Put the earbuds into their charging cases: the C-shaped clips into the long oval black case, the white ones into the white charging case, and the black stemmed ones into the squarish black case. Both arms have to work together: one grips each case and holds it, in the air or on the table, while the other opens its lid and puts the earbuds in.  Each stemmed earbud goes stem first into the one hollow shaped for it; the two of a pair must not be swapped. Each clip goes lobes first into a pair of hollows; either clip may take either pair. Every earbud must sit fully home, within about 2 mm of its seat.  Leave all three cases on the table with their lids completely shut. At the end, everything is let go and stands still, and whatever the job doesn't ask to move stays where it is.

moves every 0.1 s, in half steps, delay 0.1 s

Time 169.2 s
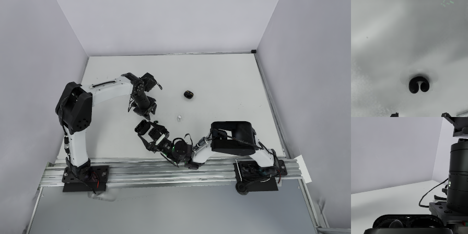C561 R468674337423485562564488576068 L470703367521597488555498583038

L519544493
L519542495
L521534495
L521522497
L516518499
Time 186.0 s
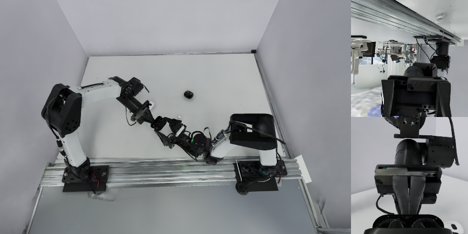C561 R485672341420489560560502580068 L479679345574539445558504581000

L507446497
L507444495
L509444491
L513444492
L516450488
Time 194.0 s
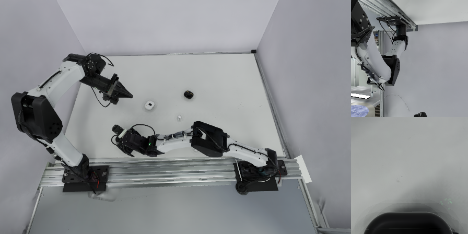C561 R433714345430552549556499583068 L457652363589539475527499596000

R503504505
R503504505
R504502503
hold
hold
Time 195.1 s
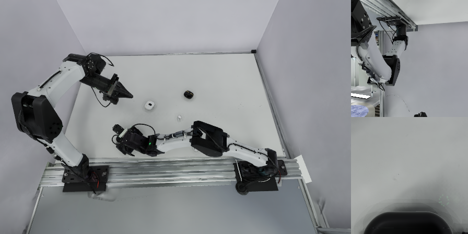C561 R433715346431553549557498582086 L457652363589539475527499596000

hold
R503496492
R506494487
R515486482
R526480476
R549474488496504497500
R561468496495508495500
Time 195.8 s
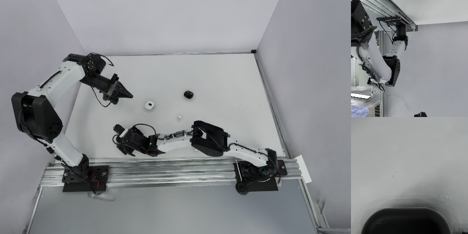C561 R436715345431554549558499582086 L457652363589539475527499596000

R569466513487514492494
R572464532483520491494
R575466549477526490489
R581466566475530490492
R568470557477526492495
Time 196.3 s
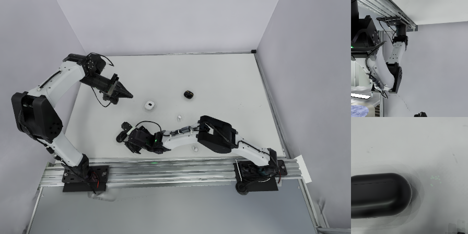C561 R448714349441564550566502576074 L457652363589539475527499596000

R573476548475526490493
R577482539474526488493
R567482525477522490495
R576476530477526490493
R582470533475528490494
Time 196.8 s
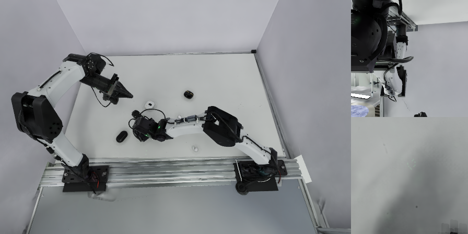C561 R459714359455574549577505563065 L457652363589539475527499596000

R573470526479524493500
R581470527477526492493
R587470526477530490493
R577476514479524491495
R587474516478528488493
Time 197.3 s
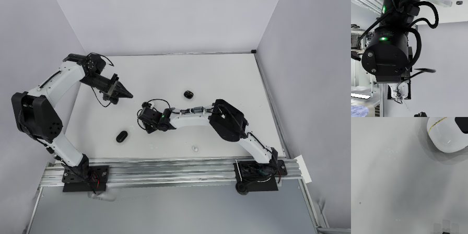C561 R472712366468583546587507548055 L457652363589539475527499596000

R593472515477530490493
R582472509479526491495
R588466510479530491493
R594466507478532488493
R581470501481526491500
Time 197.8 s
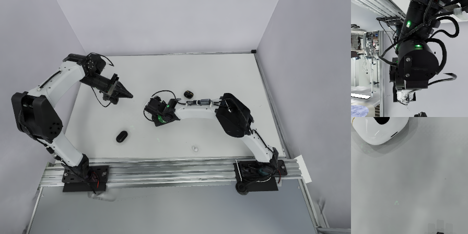C561 R485710370481590540595505532042 L457652363589539475527499596000

R583466499481526491493
R577464498483526493494
R576468494483524491500
R564472492487520492500
R558476491489518492495
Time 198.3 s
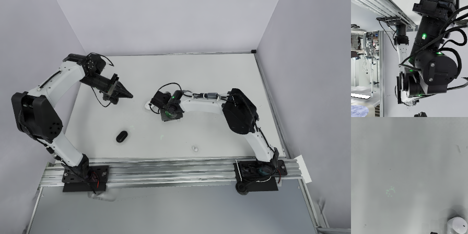C561 R497707372492594534598503517036 L457652363589539475527499596000

R551476488491514494495
R546474489490514496500
R544472493492512497500
R544476493492512497500
R538480492494508497500
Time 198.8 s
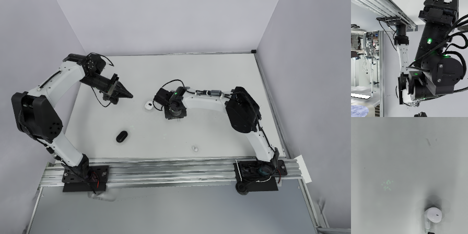C561 R502705372496595531600501510032 L457652363589539475527499596000

R536480490494508497500
R536478490495508495500
R534478489495508495500
R530480491494506497500
R524478492
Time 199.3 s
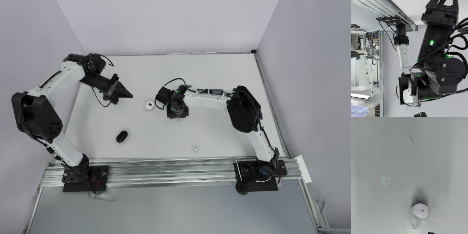C561 R505705371499596528600499506032 L457652363589539475527499596000

R519478493
R517478493
R515478492
R515480494
R513490496
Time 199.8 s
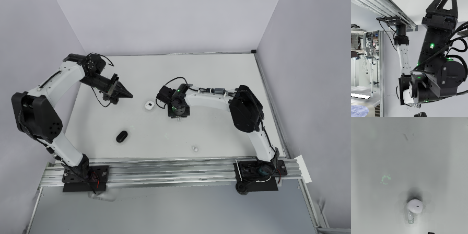C561 R506702371498596528600500505032 L457652363589539475527499596000

R509504497
R507512497
R503512496
R500508498
R498506500
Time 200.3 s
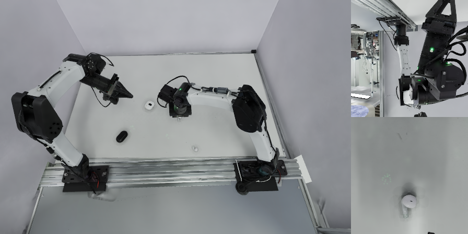C561 R507702370499596527600500505032 L457652363589539475527499596000

R498506500
R498506500
R498506500
R498506500
R498504500
R498504500
R498504500
R498504500
R498504500
R498510502
R497516504
R499530506
R498544510
R498552514
R495550517
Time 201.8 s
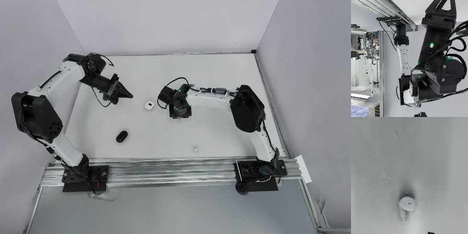C561 R508706370501596526600498505032 L457652363589539475527499596000

R495542519
R495528517
R494522515
R496520514
R496524514
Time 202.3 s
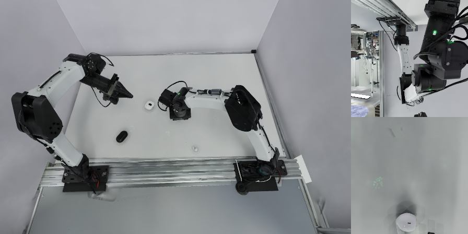C561 R507711372500596527600499504032 L457652363589539475527499596000

R498524512
R498524512
R498520512
R498516510
R501512508
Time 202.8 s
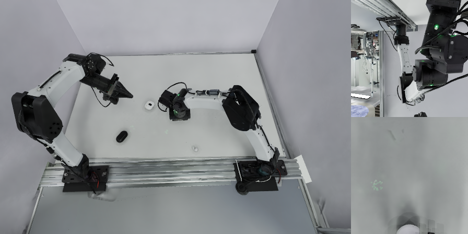C561 R507714373500596527600499503032 L457652363589539475527499596000

R501510508
R501508506
R501506506
R501506506
R501506506
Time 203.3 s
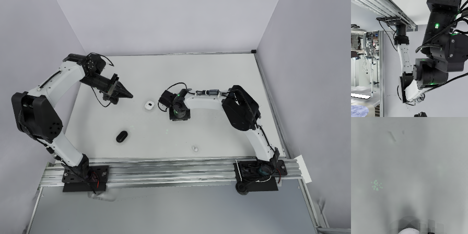C561 R507715373500596527600499504032 L457652363589539475527499596000

R499504504
hold
hold
hold
hold
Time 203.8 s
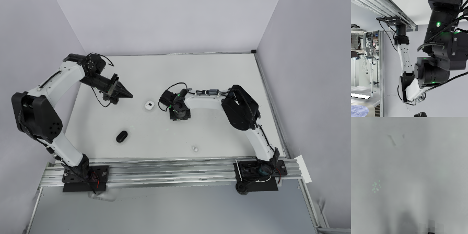C561 R507715374500596527600499505032 L457652363589539475527499596000

R500500500502500500478
R500500500500500500478
R500500500500500500486
R500498500500500500492
R500498500500500500492
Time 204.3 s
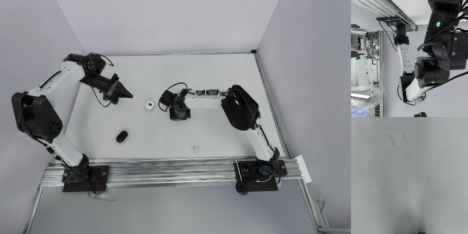C561 R507716374500596527600499505018 L457652363589539475527499596000

R500498500500500500492
R500494500
R500488500
R492478497
R487466492500496500490
R466456484500490500490
R445448479502482502490
R428458470500476502490
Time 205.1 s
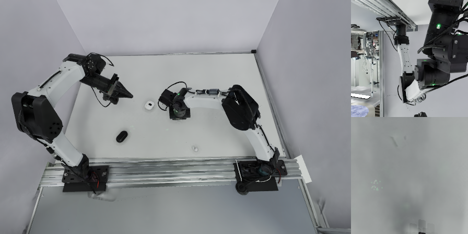C561 R505712374499596528600500506018 L457652363589539475527499596000

R428480458498474500490
R442498456497476495490
R457510463497480495490
R466508472498484498490
R469502479500488500490
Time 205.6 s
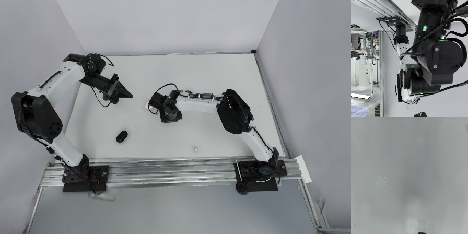C561 R495713368496596526598499519018 L457652363589539475527499596000

R468498483500490502490
R472494487500492502490
R475496490502494502490
R481498491
R481502491
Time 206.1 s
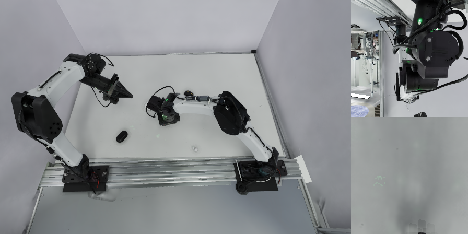C561 R492715367496597526597499522018 L457652363589539475527499596000

R483504489
R485504492
R485502494
R485500495
R487500494
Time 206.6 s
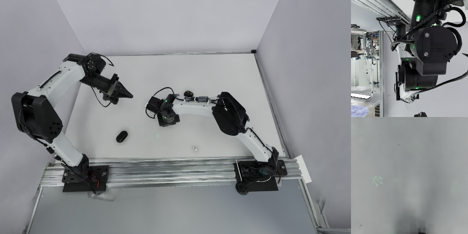C561 R492716366496597526597498523018 L457652363589539475527499596000

R487500494
R487500494
R489500494
R489500494
R489500494
R491500494
R494500497
hold
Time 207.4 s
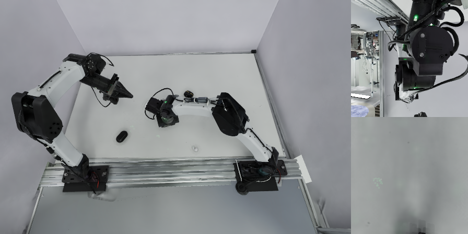C561 R491716365495596526597499524018 L457652363589539475527499596000

hold
hold
hold
hold
hold
R502500502498500500514
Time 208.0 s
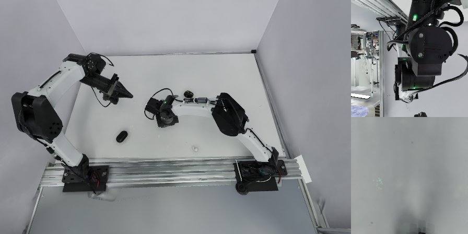C561 R490716365494596526597499524018 L457652363589539475527499596000

R502500502500500500510
R502500500498500500508
R502496500
R502496500
hold
R502492498
R501486496
R501472492
R500456488
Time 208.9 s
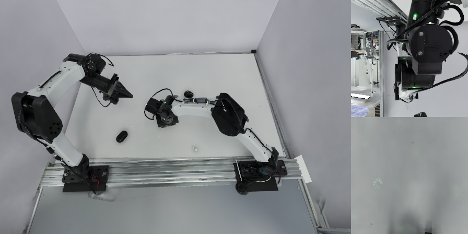C561 R490716365495596526597499524028 L457652363589539475527499596000

R502442490503496507500
R499430494504492511500
R494428501509482520507
R491428507512474526507
R487436516517466533512
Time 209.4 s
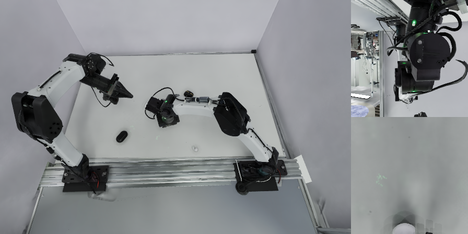C561 R492712364493596526596500529033 L457652363589539475527499596000

R478444525520462538507
R476448535526460541511
R475444545530460543507
R466442549533458544511
R455440552537458546507
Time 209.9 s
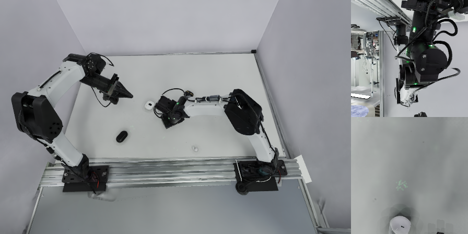C561 R493712366473592529586509550049 L457652363589539475527499596000

R440444559541458545510
R433450562544460543506
R430450568548460542510
R433460566546464540507
R451474553538472530500
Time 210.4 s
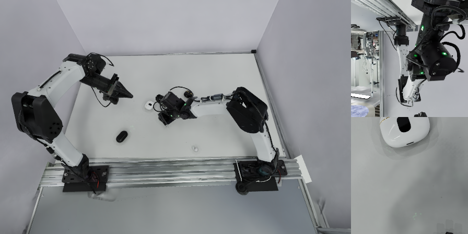C561 R484708375448577537570513570064 L457652363589539475527499596000

R460488546535476524506
R470488538531478521506
R472482536531480521500
R479480533527484519500
R483480532526486516500
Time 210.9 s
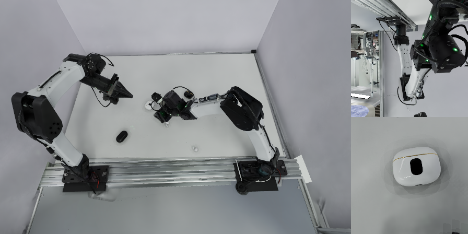C561 R478709381437566541560508580070 L457652363589539475527499596000

R483480528524486516500
R486482526524488516500
R490484523520490513500
R495486519518492513505
R495484519516492513506
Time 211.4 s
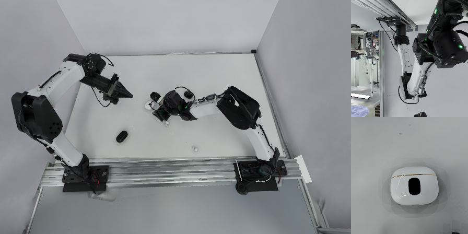C561 R476709384432560543555502583071 L457652363589539475527499596000

R497482516515494510500
R498484514511496510500
R500484510509498508500
R501486508507498509500
R503488509507498507500
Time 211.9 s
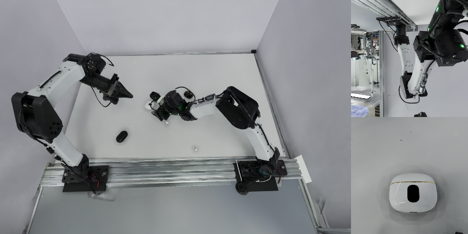C561 R475708385431557544553500585075 L457652363589539475527499596000

R503488509505498507500
R503490507505498507500
R501488506503500505500
R499490504
R496490501
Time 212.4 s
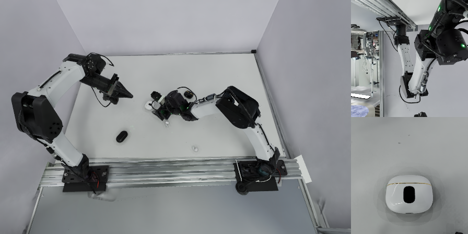C561 R476708386429554545553499585075 L457652363589539475527499596000

R496492499
R498494500
R498494500
R498494500
R498494500
R498494500
R498494500
R498494500
R498494500
R498494500
R498494500
R494496501
R489500504
R476508510
R463514516500498502500
R459530518
R468550513
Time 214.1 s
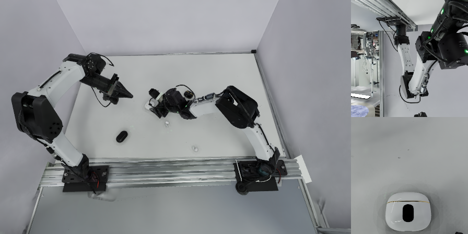C561 R471704390427550546553499585075 L457652363589539475527499596000

R479558507495500493500
R485548504495500493500
R485538504497500495500
R485534504
R485534504
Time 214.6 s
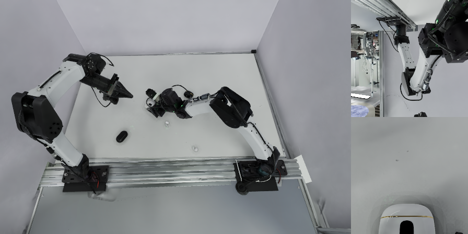C561 R468708392427551546553499585075 L457652363589539475527499596000

R488540502495500495500
R488540502495500495500
R488538500495500495500
R492534499495500495500
R497532495495500495500
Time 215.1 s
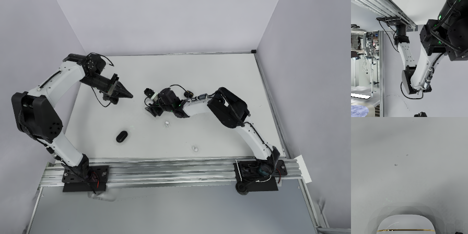C561 R466710393427551546553499585075 L457652363589539475527499596000

R499530494497500495500
R499530494
R499530494
R499528496
R497518495
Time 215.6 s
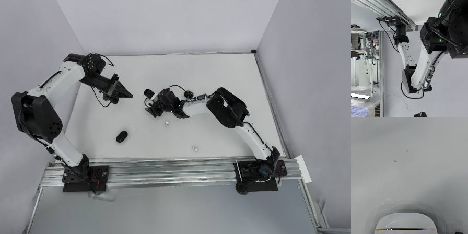C561 R466713393428553545553499585075 L457652363589539475527499596000

R496504497
R496494499
R498494500
R500496502
R502496502
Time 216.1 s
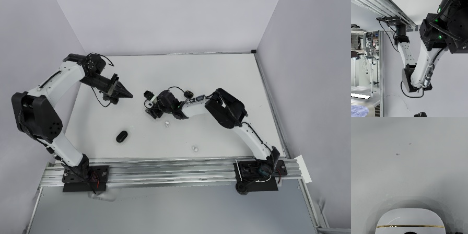C561 R466714392428553545553499585075 L457652363589539475527499596000

R500496502
R500496502
R502496502
R502496502
R500496502
R502496502
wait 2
R500496502500500502468
R500496500500500500468
R500496500500500500479
R500498500500500500490
R500496500500500502490
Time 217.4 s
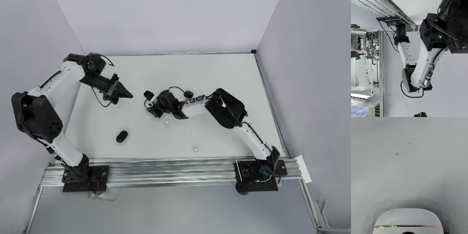C561 R466715392428553545553499585054 L457652363589539475527499596000

R500496500500500502490
R500492500 L501500492502502502514
R500486500 L505500485504504503505
R498472498502500500490 L507500467511510510505
R495458495504500501490 L508500451518514515500
R488440486512500504490 L505502428527520521506
R479422476521502505490 L501502415534522526506
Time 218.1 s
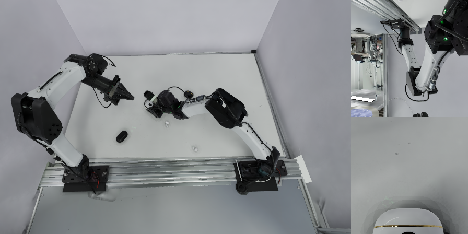C561 R466714392429554545553499585054 L459652358586544472533496594003

R470406461533504511490 L494506412540524529507
R466402448542504515490 L489512415542524529505
R471404439550508518490 L484518424542522529505
R477404440553512521490 L478522434542520529500
R490416462544512519490 L479522456535514524500
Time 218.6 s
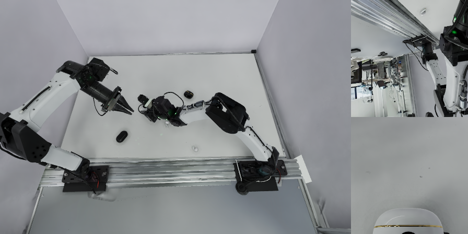C561 R459704380427542554554486583054 L459651340573561471549482585012

R497406465543514523490 L477520464535512522500
R504396464543518525490 L475522468535512520500
R509400467539518524490 L476522470533512520500
R513396456536518526490 L481518479536514518507
R517396442536518528490 L485518490536514518507
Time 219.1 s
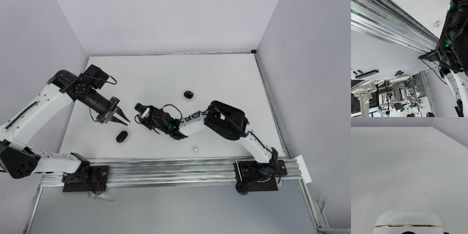C561 R457695371428524565560475576054 L456652331564573476559473576014

R525402445534520528490 L488520496533512520505
R534402443529522531490 L495520507533512521505
R542404442527522533490 L501518516535512522500
R550406443525524532490 L508514526535512520500
R558408442521524532490 L518508537539512520500
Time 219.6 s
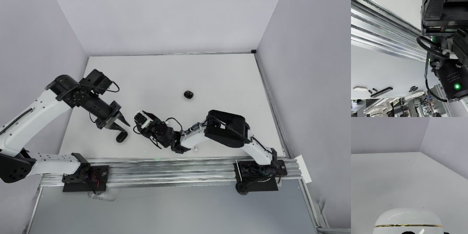C561 R460685357431505573569472567054 L456655328553583481569471566023

R564412441517526533490 L529504549539514520500
R570420444515526531490 L532504552540512518500
R573426447511526530490 L542504555543514521508
R572438453508524528490 L544502554545514521508
R564450470505520521490 L539498549542512517505
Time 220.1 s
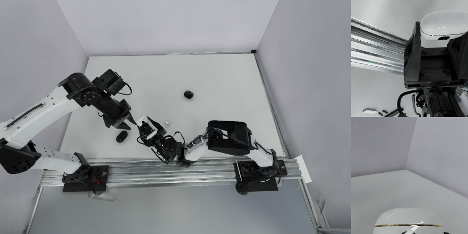C561 R468675345440489580580478556054 L462657332540591491580470553030

R552458482503516517490 L537498548540510515500
R542468493502512512490 L531500546539508512500
R535476494503508509490 L535498544537508510500
R528482492503506505490 L530498539531506507500
R520484491 L527498535528506504505
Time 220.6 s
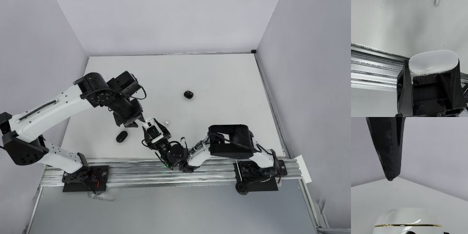C561 R474671342448484584585484550054 L469658335532595501586471542031

R515484494 L525496534526504504505
R511488496 L525494532524504502500
R511490496 L527496531524504502500
R509490495 L522494530522502502500
R509490495 L520496529520502499500
